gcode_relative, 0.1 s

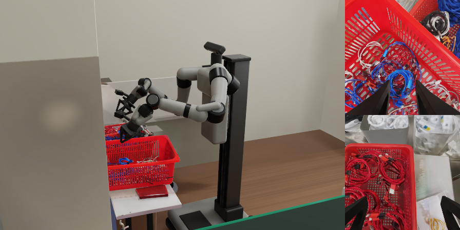R 506 -291 156, 72 -1 -70, 0 -100 1, 89. L 595 140 173, 36 -43 -83, -81 -59 -5, 32. Base. Camera 993 1714 886, -36 -87 -34, -92 38 0

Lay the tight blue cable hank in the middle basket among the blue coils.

T2 G91 G1 X-2.3 Y0.0 Z-10.7 A0.5 B-1.0 C-2.9 S72.7
